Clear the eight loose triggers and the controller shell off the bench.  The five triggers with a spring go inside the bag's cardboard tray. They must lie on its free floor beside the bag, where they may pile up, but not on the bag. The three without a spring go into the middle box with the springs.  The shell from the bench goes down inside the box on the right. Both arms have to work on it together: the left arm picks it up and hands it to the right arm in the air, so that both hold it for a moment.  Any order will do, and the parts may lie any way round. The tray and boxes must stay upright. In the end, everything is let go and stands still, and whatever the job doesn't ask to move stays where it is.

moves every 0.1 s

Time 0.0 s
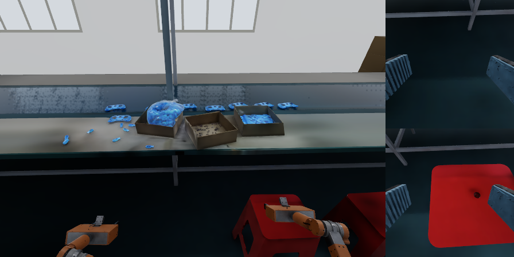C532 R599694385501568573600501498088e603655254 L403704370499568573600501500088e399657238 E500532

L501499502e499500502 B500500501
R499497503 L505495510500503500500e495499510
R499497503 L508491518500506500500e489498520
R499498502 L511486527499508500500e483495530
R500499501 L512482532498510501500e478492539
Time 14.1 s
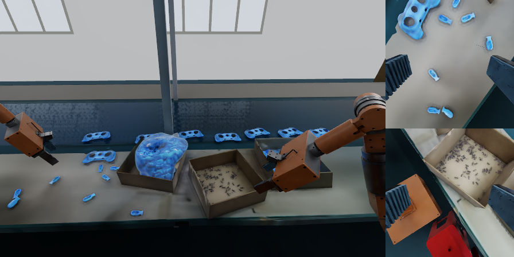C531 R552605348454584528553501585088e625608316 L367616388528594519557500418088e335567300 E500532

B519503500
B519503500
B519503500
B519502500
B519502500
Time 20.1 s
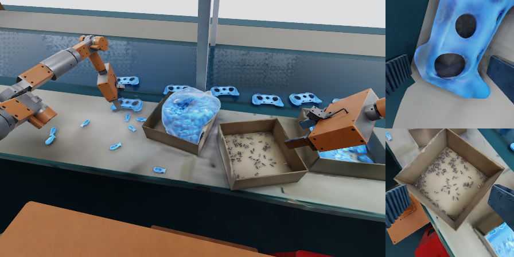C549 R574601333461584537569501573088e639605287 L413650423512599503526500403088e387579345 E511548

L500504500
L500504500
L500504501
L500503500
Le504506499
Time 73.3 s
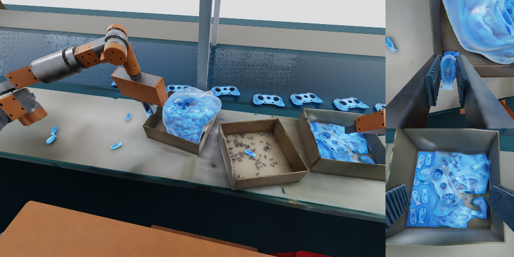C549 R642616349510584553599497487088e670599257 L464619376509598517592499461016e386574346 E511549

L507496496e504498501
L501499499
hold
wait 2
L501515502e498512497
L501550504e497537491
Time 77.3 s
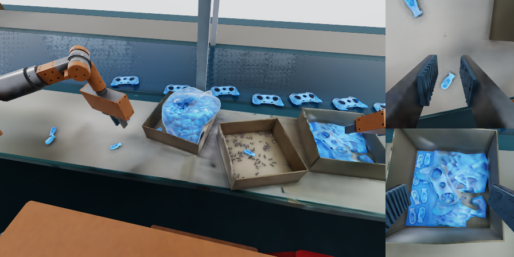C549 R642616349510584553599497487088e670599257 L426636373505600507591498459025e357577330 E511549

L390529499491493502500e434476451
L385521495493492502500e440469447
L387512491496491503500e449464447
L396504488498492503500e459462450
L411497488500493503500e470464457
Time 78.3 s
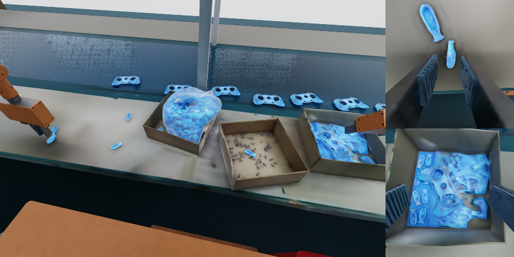C549 R642616349510584553599497487088e670599257 L356642367499600499597500476025e326554297 E511549

hold
hold
L500504500500500500508
L500508500500500500508
L500508500
L500508500
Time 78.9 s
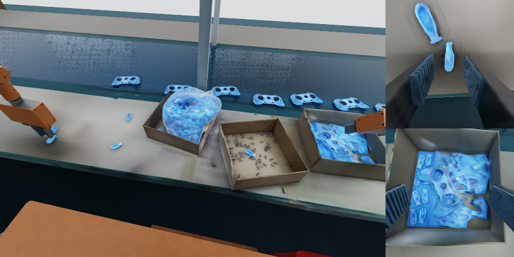C549 R642616349510584553599497487088e670599257 L357644367500600500597500475033e326555297 E511549

L500507500e499510498
L500506500500501500500e499510498
L500508498
L500506499
L500504500
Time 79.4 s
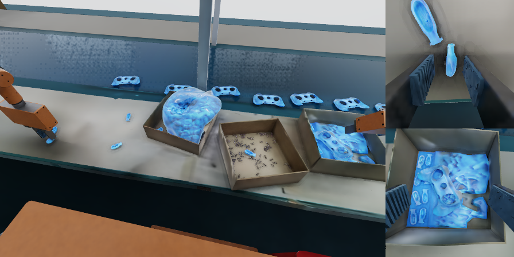C549 R642616349510584553599497487088e670599257 L356647367500600500597500475033e326558297 E511549

L500504500
L500504500
L500504500
L500504500
L500504500501501500500
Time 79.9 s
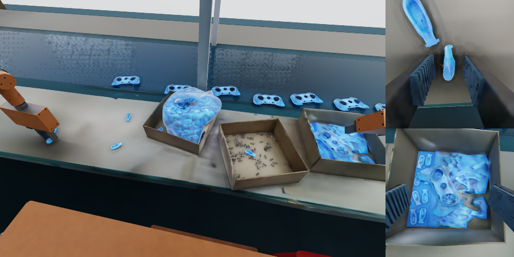C549 R642616349510584553599497487088e670599257 L357649367500600500597500475033e326559298 E511549

L500504500
L500504499
L500504499
L500504500e500507500
L500503500e500507500
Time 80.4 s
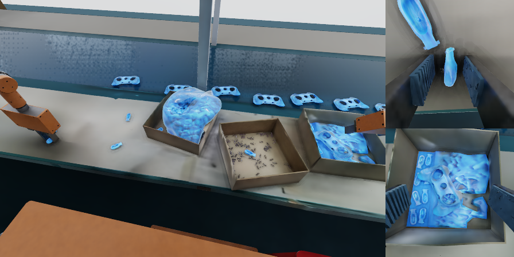C549 R642616349510584553599497487088e670599257 L356651367500600501597500474033e326560297 E511549

L500503499
hold
hold
hold
L500500500500500500495
L500500500500500500495
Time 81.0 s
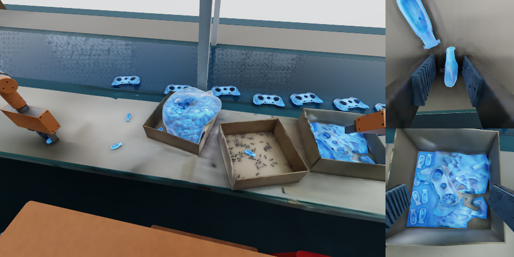C549 R642616349510584553599497487088e670599257 L356652367500600501597500475030e326560297 E511549

L500500500500500500490
L500500500500500500490
L500500500500500500490
L500500500500500500490
L500500500500500500491
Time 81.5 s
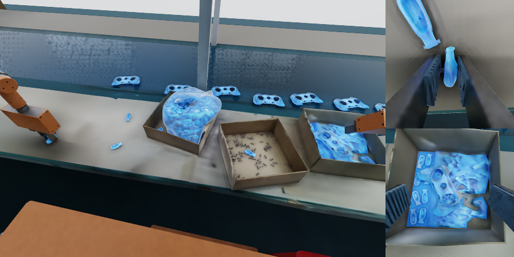C549 R642616349510584553599497487088e670599257 L356652367500600501597500475018e326560297 E511549

L500500500500500500491
L500500500500500500495
L500500500500500500495
L500494500500500500495
L500488500500500500505
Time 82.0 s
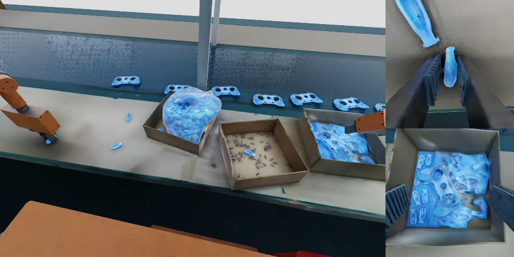C549 R642616349510584553599497487088e670599257 L356651367500600500597500474018e326560297 E511549

L500488500
L500493501
L500498501
hold
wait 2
L518500503500502499500e503507506
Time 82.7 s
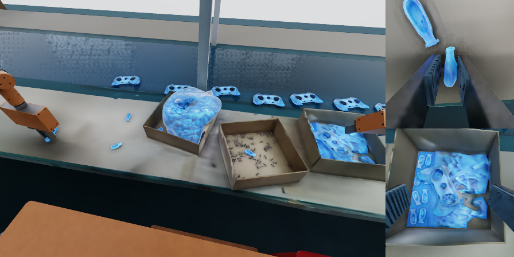C549 R642616349510584553599497487088e670599257 L357648367500600500596500474018e327561299 E511549

L564497511503508497500e514522523
L617486519508514494500e529534542
L649467519513518493500e545536557
L652449513517519492500e555528561
L630443504517516492500e555516554
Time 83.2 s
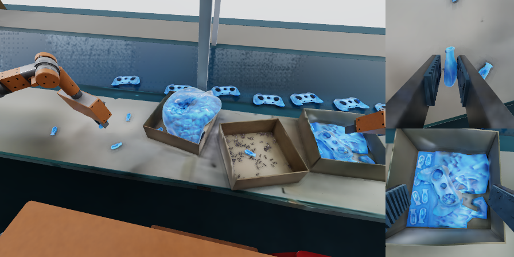C549 R642616349510584553599497487088e670599257 L419633374512597519586499450018e343574319 E511549

L582458498512510495500e539506535
L533482499505505498500e517501514
L506496500
hold
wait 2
L509502502e508503505
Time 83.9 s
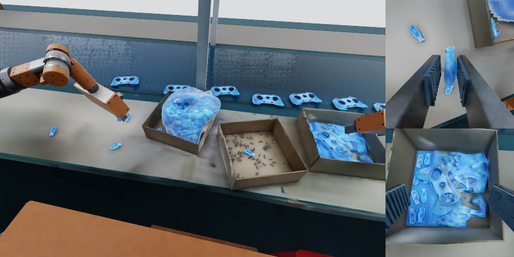C549 R642616349510584553599497487088e670599257 L434625374516595525583501444018e355576329 E511549

L531504504499499499500e528509519
L556503505498499499500e551512531
L570501503498499500500e566511536
L568498500e566506530
L547497498500501501500e546502519
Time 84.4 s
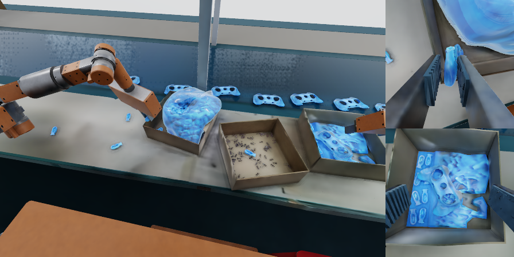C549 R642616349510584553599497487088e670599257 L462627375516596523583499445018e377581341 E511549

L520498499e521500508
L505499500
hold
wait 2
L499516502e499512496
L498547503e497535488
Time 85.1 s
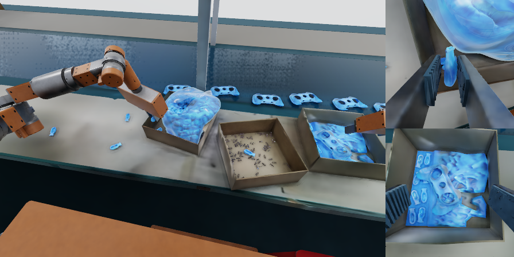C549 R642616349510584553599497487088e670599257 L465631376516596524584500445018e382583342 E511549

L497556499e497540486
L498531496e498521492
L500507498
hold
hold
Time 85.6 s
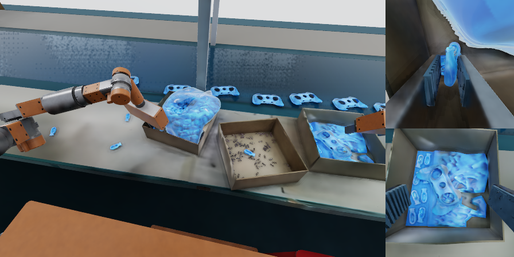C549 R642616349510584553599497487088e670599257 L464643376515596523584500445018e381592339 E511549

hold
L500500500500500500514
L500500500500500500507
hold
hold
